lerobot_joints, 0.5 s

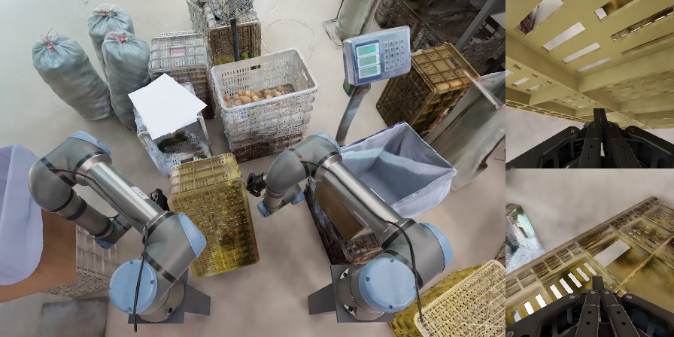R joints -57 -189 -75 21 122 109, 540 62 334, 2 65 -76, -93 -27 -26, 0. L joints -39 -176 -102 -17 59 131, 441 423 335, 17 -60 -78, -96 -28 0, 1. Camera -81 3 1733, 47 1 -88, -1 -100 -2
{"right_j1.pos": -56.8, "right_j2.pos": -188.6, "right_j3.pos": -75.3, "right_j4.pos": 20.5, "right_j5.pos": 122.2, "right_j6.pos": 109.2, "right_grip.pos": 0, "left_j1.pos": -39.2, "left_j2.pos": -175.7, "left_j3.pos": -102.0, "left_j4.pos": -16.9, "left_j5.pos": 59.0, "left_j6.pos": 130.8, "left_grip.pos": 1}

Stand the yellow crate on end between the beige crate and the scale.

{"right_j1.pos": -56.3, "right_j2.pos": -185.8, "right_j3.pos": -77.5, "right_j4.pos": 20.8, "right_j5.pos": 122.2, "right_j6.pos": 109.8, "right_grip.pos": 0, "left_j1.pos": -39.9, "left_j2.pos": -172.8, "left_j3.pos": -104.5, "left_j4.pos": -17.3, "left_j5.pos": 58.4, "left_j6.pos": 130.3, "left_grip.pos": 2}
